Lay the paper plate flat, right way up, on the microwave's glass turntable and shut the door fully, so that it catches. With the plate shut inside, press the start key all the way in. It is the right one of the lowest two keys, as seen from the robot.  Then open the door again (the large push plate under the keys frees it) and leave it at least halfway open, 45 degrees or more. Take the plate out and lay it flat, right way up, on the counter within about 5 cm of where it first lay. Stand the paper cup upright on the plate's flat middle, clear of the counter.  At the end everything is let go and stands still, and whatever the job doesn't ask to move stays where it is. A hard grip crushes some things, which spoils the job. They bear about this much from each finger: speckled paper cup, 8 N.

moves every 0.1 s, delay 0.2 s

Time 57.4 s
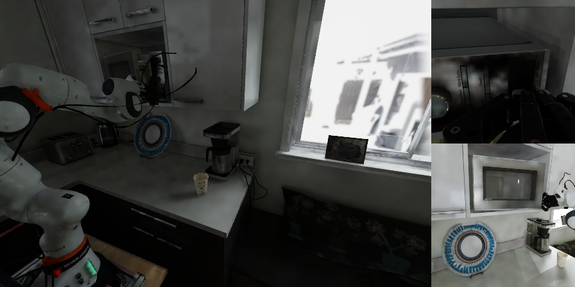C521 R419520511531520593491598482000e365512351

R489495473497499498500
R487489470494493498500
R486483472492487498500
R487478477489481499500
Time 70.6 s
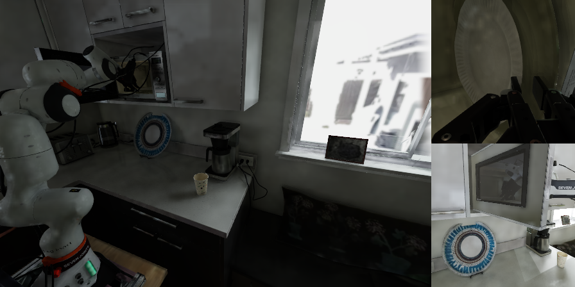C521 R369513550524556579486583446022e360516386

R501509506
R501512507
R501514507
R501515507
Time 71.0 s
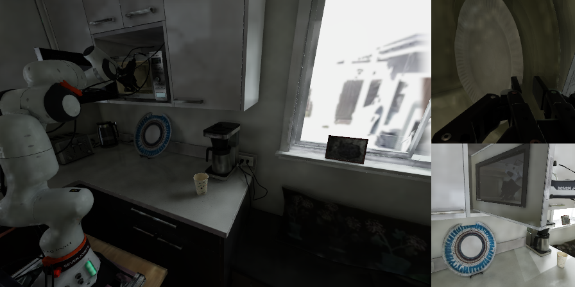C521 R369513550524556580486583446022e360516387

R500500500500500500500
R500500500
hold
hold
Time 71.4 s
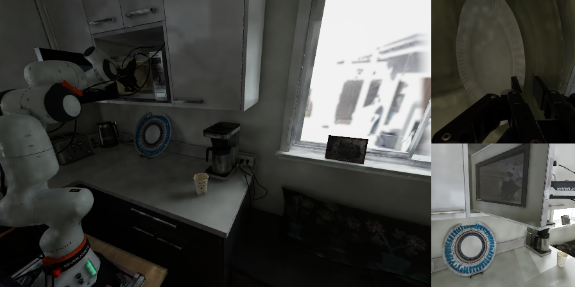C521 R369513551523555580486583447022e360516387

R502501507501501501500
R504501515
R506501521
R508501525
R508501521
R507501515
R506500509502501500478
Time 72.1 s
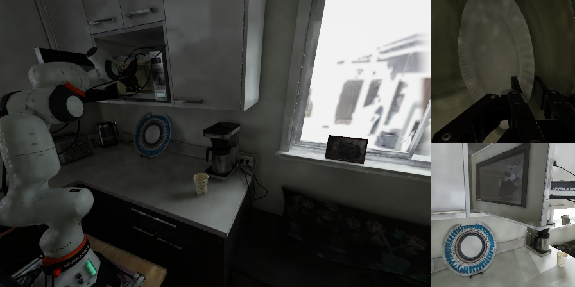C521 R369513555523555580485584447022e360517391

R505500505503501500478
R505499503505501499481
R504496503507501499490
R504496501509501498494
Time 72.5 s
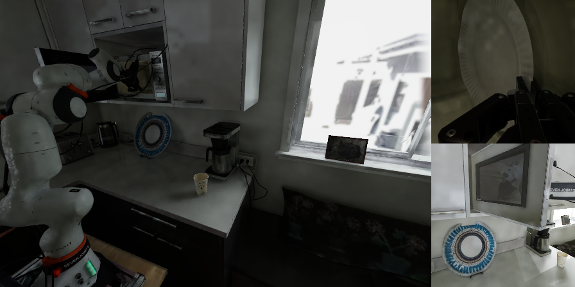C521 R370513558523554581485584448008e360519394

R503497500511501498495
R502493496512501497500
R501488492513501498496
R499484488512501498500
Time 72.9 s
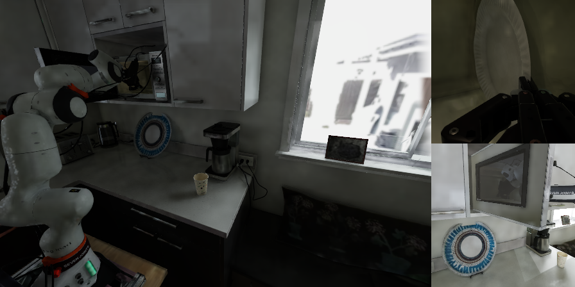C521 R371509560525546585488589455003e360518394

R498480485511500499500
R497485486508500500500
R497492487505499500498
R497498489504499501498
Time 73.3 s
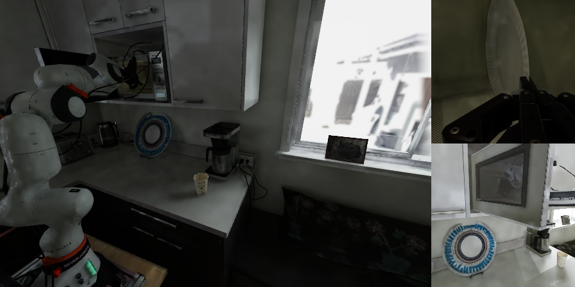C521 R371504560528536589491593465001e361518392

R497501491503499501498
R497502492
R497502492
R497503492
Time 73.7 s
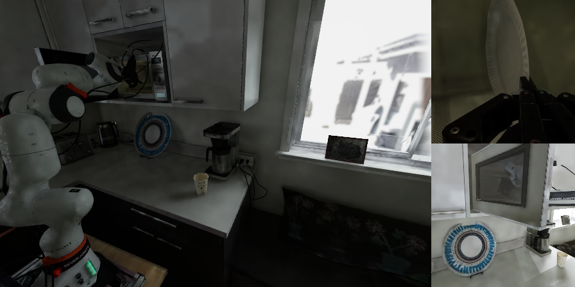C521 R371502559527534590491594467001e361517391

R498503493
R499503496
R499502498
hold
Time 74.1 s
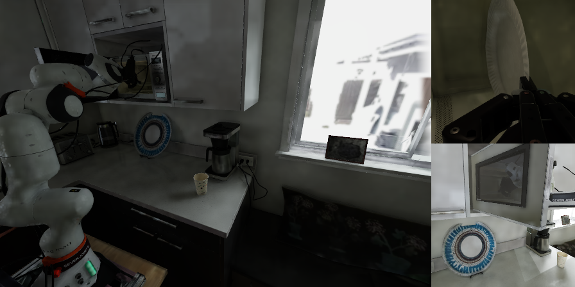C521 R371502557527532591491595469001e361516389

R500500502
R500500503
R500499503
R500499503
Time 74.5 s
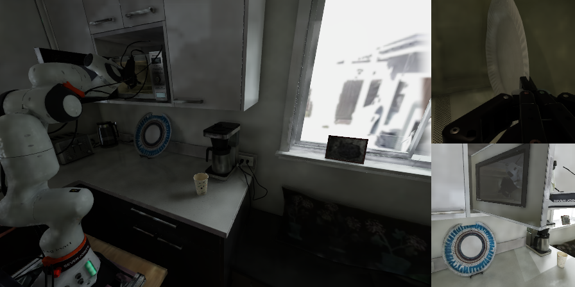C521 R370503556527533591491594469001e361516388

R500499503
R500499503
R500499503
R500499503
R500499503
R500499503
R500498502
R500498502
R501499501
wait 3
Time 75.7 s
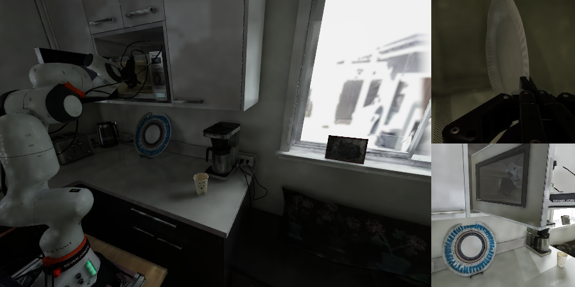C521 R370502557527533591491595469001e361516388

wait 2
R498500492
R496499485
R491499471
R487500457500501500498
R485503447
R484506440
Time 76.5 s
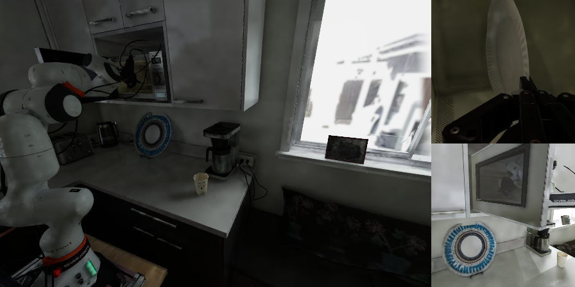C521 R370501555527531591492595470001e361516386

R485508436499500501498
R485510434
R488512445
R488513445498502501498
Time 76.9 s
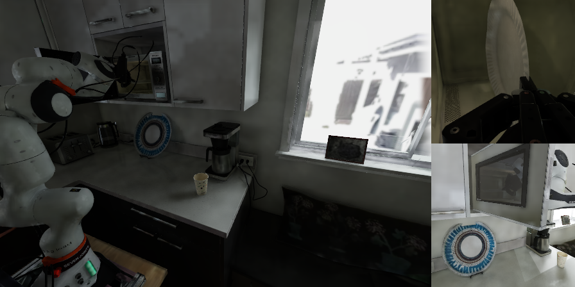C521 R366499544527529592492596473001e363513375

R488513444498502501498
R487512441498502500498
R490511450
R491510448
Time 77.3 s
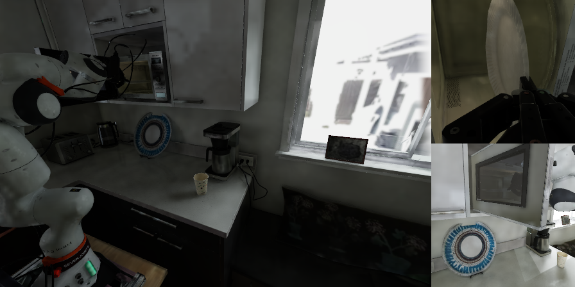C521 R362499531527528592492596473001e364512363

R491510446
R489510442499503500498
R492510450499503499498
R491510448499503499498
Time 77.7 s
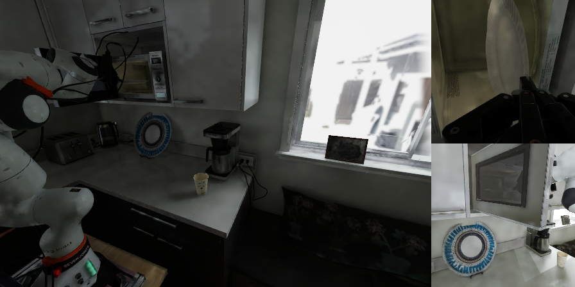C521 R358499520527528592491596473001e365512352

R492511446499503499498
R490511443500503499498
R493511452500503499498
R493511450500503498498
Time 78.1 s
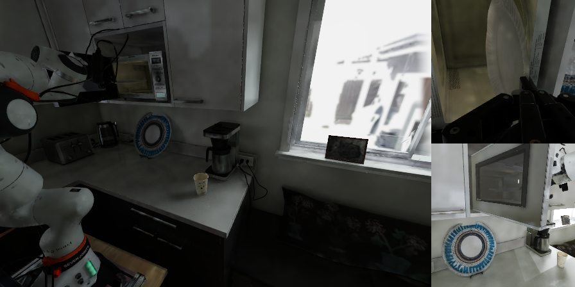C521 R354498508527528592491596473001e366514342

R493511448499503498498
R492511444499504498498
R494511453499503499498
R494517452499504499498
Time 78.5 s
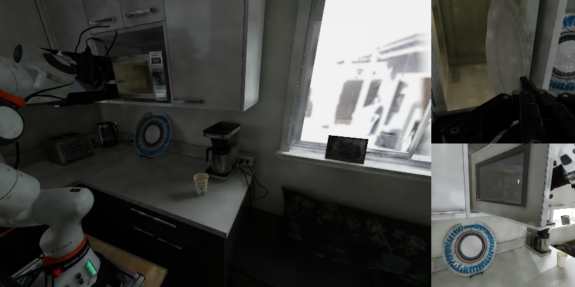C521 R351498497528527592491596475001e367518332

R494524450499505500498
R494526454499506500498
R498534455499508500498
R503541456499511499498
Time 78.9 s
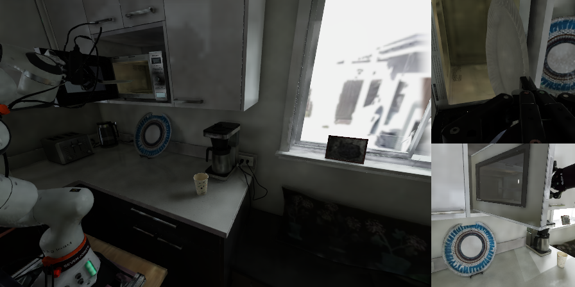C521 R349499486530526592491597476001e367522322

R506540463499511499498
R511544469500513499498
R515548474500514498498
R518552477500516498498
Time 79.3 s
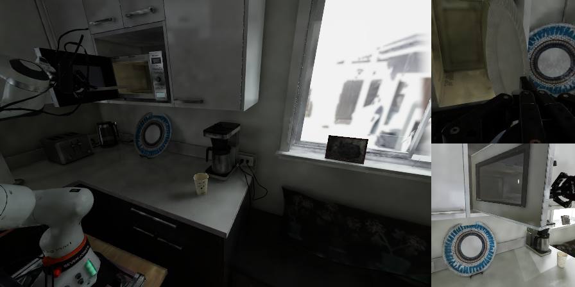C521 R347507476536527590489596476001e366527315

R519554480500517497498
R521554481500517497498
R522553483501517497498
R519539485501514497498
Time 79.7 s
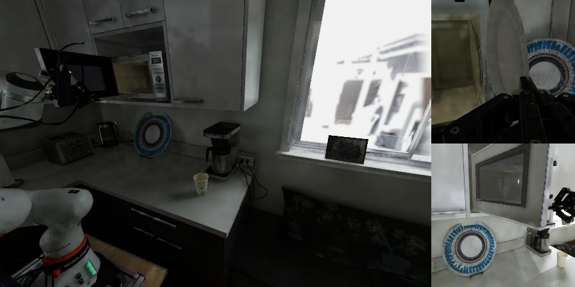C521 R350521473546528584485596476001e361530310

R521538487501514497498
R523539489501515497498
R525544490501516497498
R526548495501516497498
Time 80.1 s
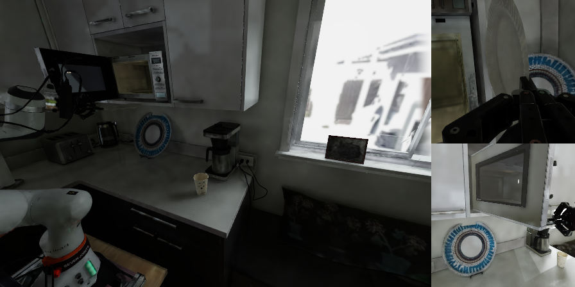C521 R353533471555528578482596478001e356531309

R527549499501516496498
R528548502500516496498
R530546507500515497498
R530544510500514497498
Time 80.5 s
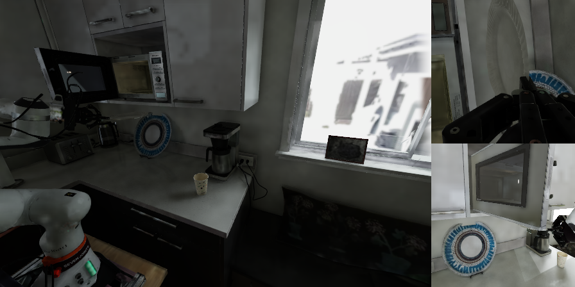C521 R359546471565528571480596481001e349530311

R531543512500514497498
R524532508500511497498
R523532510500511497498
R524531511500511497498
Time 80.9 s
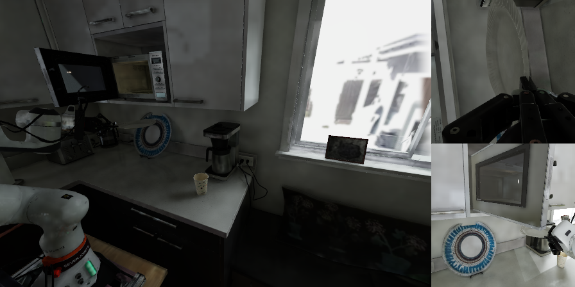C521 R366559475572528563478596483001e343526319

R527533514500512496498
R522526512500510497498
R523528514500510497498
R523529516500510497498
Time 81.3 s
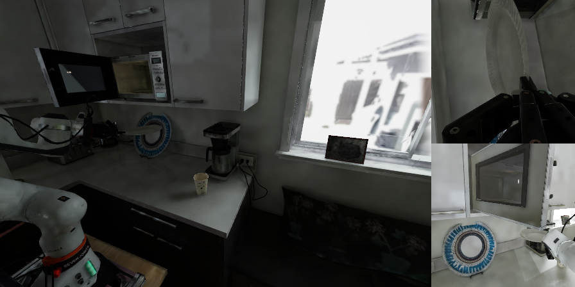C521 R371568479578528556476596485001e339522328

R526533518500511497498
R521527514499509497498
R522530514499510498498
R522531513500510498498
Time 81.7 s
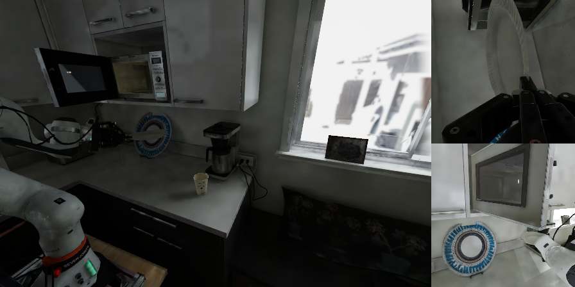C521 R377577484582528550476596487001e337518340

R524536514500511497498
R526541512499512498498
R526544510499512499498
R524543509499512500498
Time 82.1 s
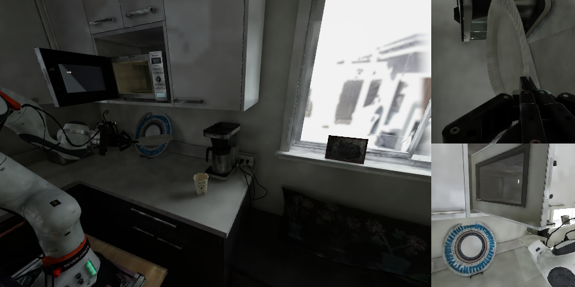C521 R383587488586527542475596489001e340515354

R523544504499512500498
R522545500499512500498
R520544498499511500498
R519544493499511500498
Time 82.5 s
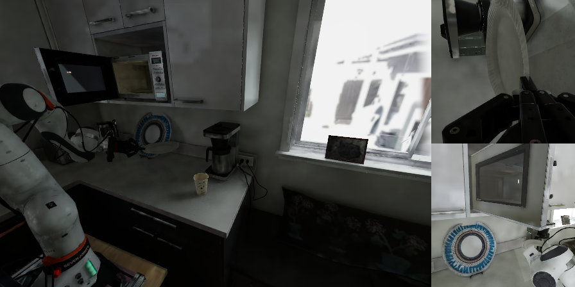C521 R390599490590528532473596491001e348513371

R518543489499511500498
R517543486499512500498
R516542483499512501498
R516542481499511501498
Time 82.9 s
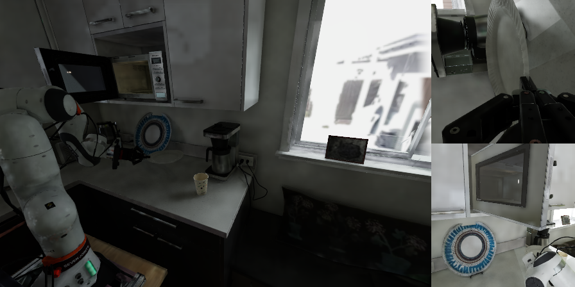C521 R396613488593530522471595494001e359515385

R517541479499511501498
R513528483499508500498
R512528483499508499498
R512528482499508499498
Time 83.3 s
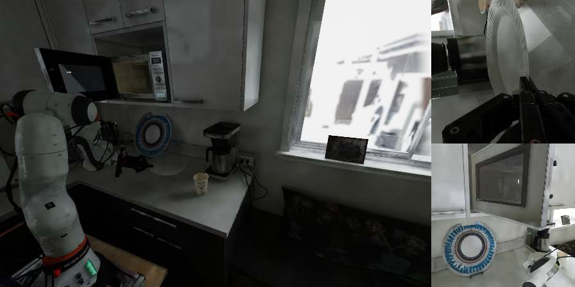C521 R400627483594533511467594497001e367520396

R512531480499509499498
R509522485499506499498
R507521487499505499498
R505517490500504499498
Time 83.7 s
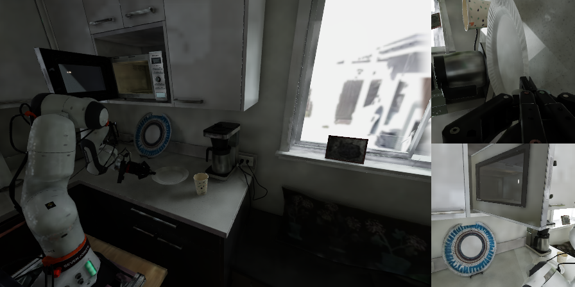C521 R404637478593535503465594499001e372524402

R505516490500504499498
R504511492500503499498
R503509494
R502506495499501499498
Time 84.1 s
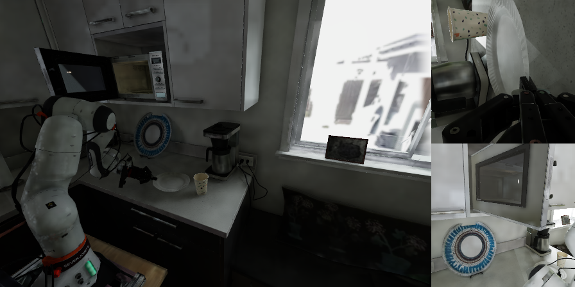C521 R406645475593538498462593501001e376527407

R501505496
R501504497
R500503497500500499498
R500503497
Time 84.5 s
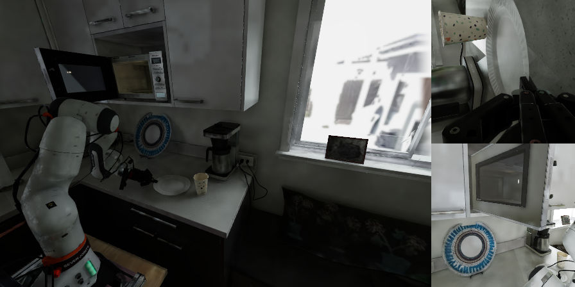C521 R406649475592539497461592501001e378529409

R500503497
R500503497500499500498
R500503497
R500502497
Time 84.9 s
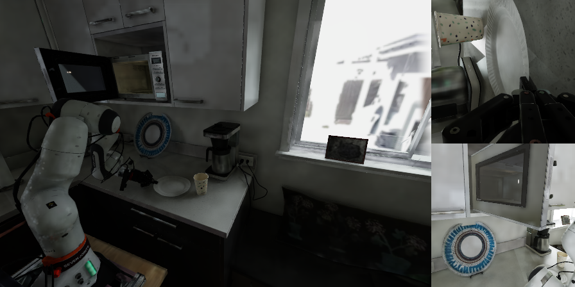C521 R406650475592539496461592502001e378530410

R500502497
R500502497
R500502497
R500502497
R500502497
R499502497
R499501497
R499501497
R499501498
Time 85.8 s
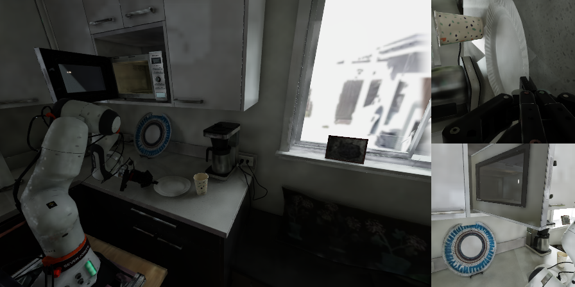C521 R406651474592539497461592501001e378530410

R500500498
hold
hold
hold
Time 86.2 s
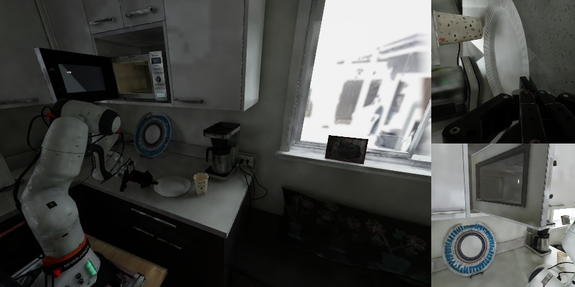C521 R406651474592539497461592501001e378530410

hold
hold
hold
hold
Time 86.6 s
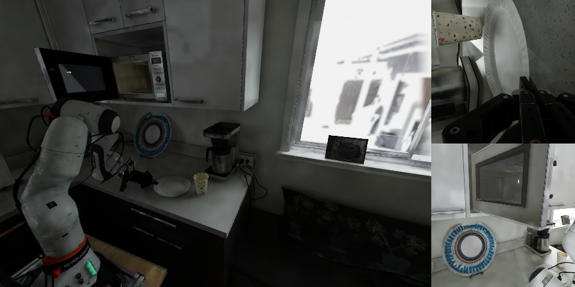C521 R406651474592540497460592501001e378530410

hold
R500500500500501501520
R500501500500501502520
R500503500500501505519
R502502500500501506510
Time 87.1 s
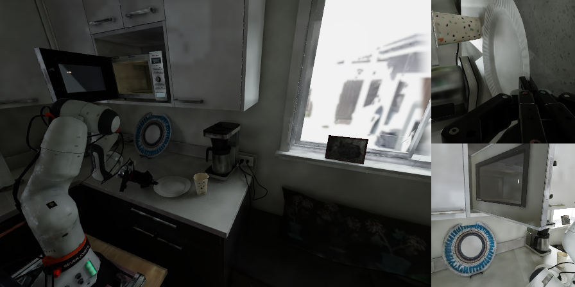C521 R406652474591541497459591501008e378530410

R503501500500501508500
R502499500500500508500
R491494500498499507500
R480490500498498505500
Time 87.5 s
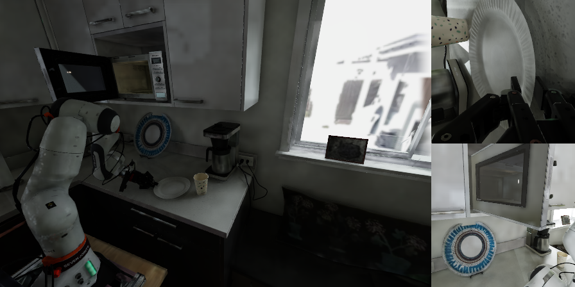C521 R405655474588548497452588503022e378529409

R477479500493496502500
R480467501488493498500
R492456501482490495500
R501449501478488493500
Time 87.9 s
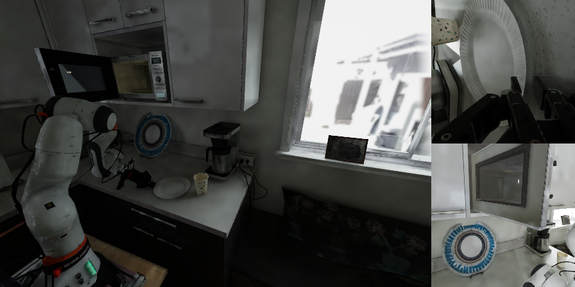C521 R400654474584554497446584501022e377526405

R513453499475488493540
R521460497474489494540
R531472496472491496540
R539481495471493498540
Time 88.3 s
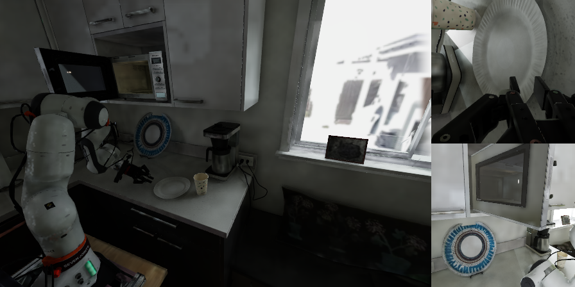C521 R399644475585552496449583479029e373523401

R543488495470494499540
R544491497470495500537
R543492500470495501528
R542494502470495501519
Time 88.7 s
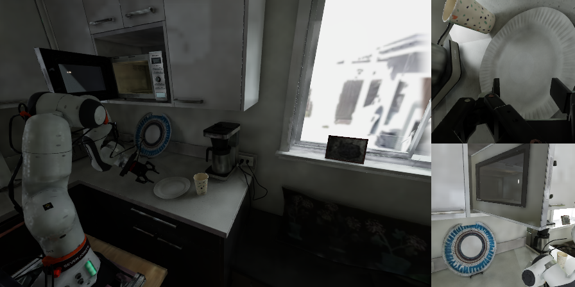C521 R409640473586550490452574453065e373522398

R542496503470495501510
R542498503470494501500
R543498504470494501500
R544498505469494501500
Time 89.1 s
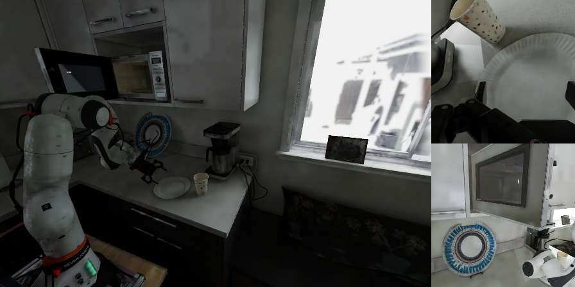C521 R421639471585549482453557432088e377523399

R544498505469494501500
R542499506471495501500
R532499506478496500500
R528499506480497499500
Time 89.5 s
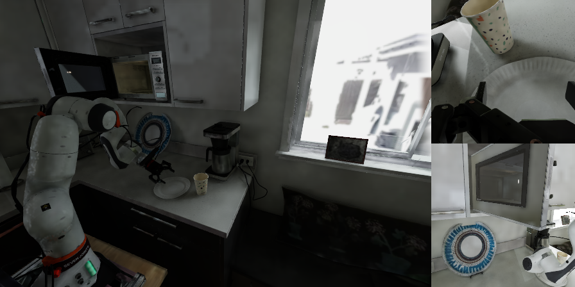C521 R432640471585546474456534417088e381526402

R525497505482497499500
R523496505483497499500
R522496505485498498500
R519496505487498498500
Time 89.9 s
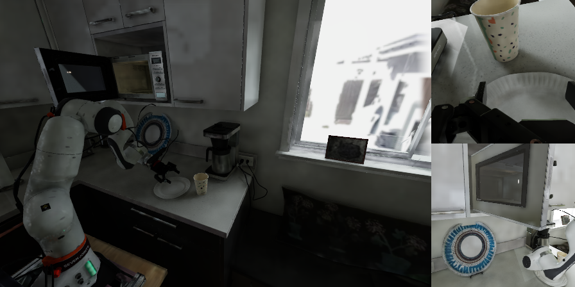C521 R440640471585543470459518410088e385528405

R517497505488498498500
R516497504489499498500
R516496504489499498500
R517496504489499498500
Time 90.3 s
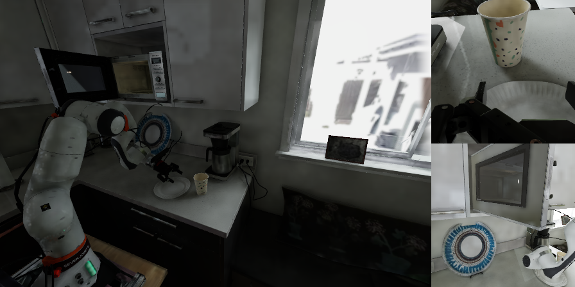C521 R444640471585541468461508408088e387530406

R514496505491499497500
R511496505493499497500
R508496504495500497500
R506496504495500497500
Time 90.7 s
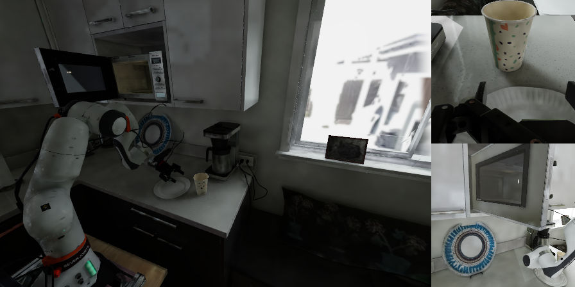C521 R446640471585540466462503407088e388531407

R506495504496500497500
R506495504496500496500
R505497504497500497500
R502499503497500498500
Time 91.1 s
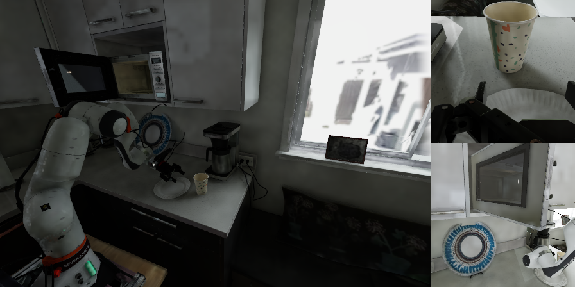C521 R447640471586538466463501407088e388531407

R500500502
R498499502
R498499501
R499498500
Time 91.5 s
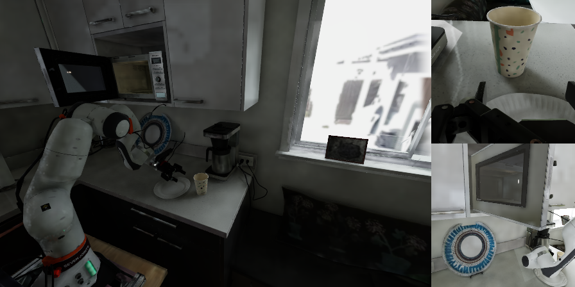C521 R448640472587536465463499407088e389533409

hold
hold
hold
hold
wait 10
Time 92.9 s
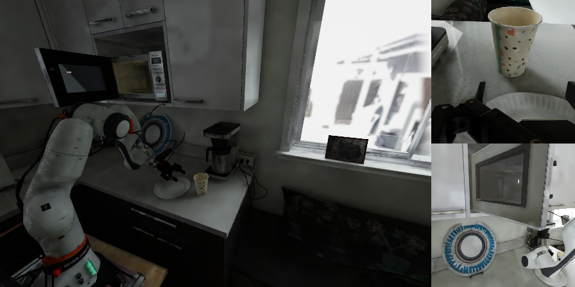C521 R448639472587535465463499407088e389533409

hold
R505503497
R511505495500500499500
R524510492
R535514489500500497500
